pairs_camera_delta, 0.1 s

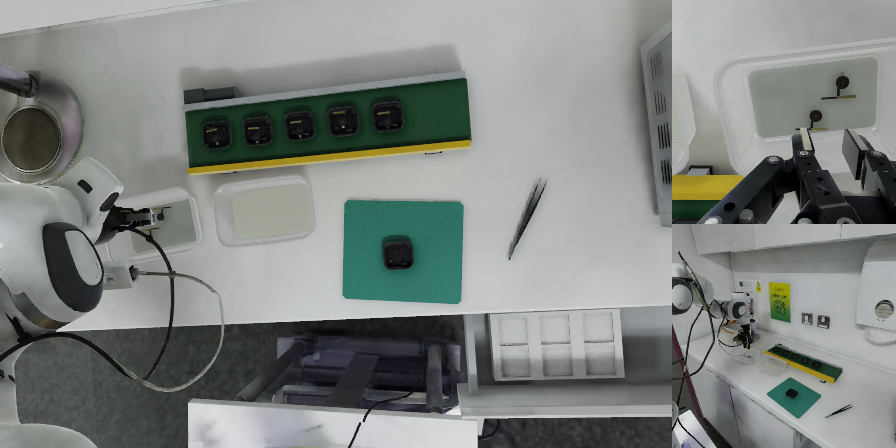R -331 -8 905, 17 -1 98, -98 8 17, 31. Camera 917, -17 1 -99

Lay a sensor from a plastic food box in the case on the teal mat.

position x=+1 y=-1 z=+0 rotation rx=-0.1 ry=+0.2 rz=+0.1 grip=-1
